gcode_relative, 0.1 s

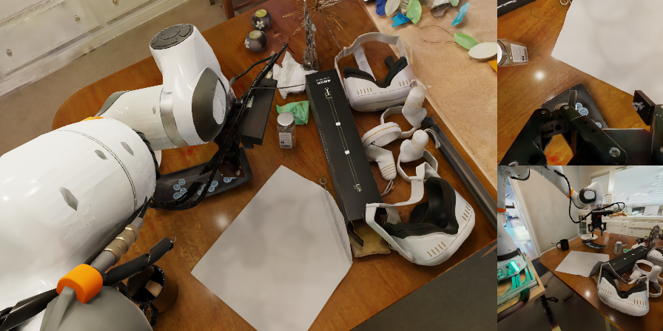R 572 -284 160, -11 -16 -98, -85 53 0, 69. Camera 128 -244 866, 52 -5 -85, -32 -94 -13

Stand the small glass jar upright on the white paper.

G91 G1 X14.1 Y-21.4 Z-1.4 A1.4 B-0.8 C0.8 S69.7
